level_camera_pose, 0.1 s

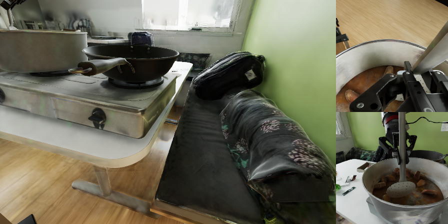R -635 -65 669, -69 66 -30, -41 -1 91, 21. Camera 287, 2 50 87, 100 -5 0
R341484417431566470459499591021

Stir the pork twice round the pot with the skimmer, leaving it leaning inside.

R348485428432566469458500591000
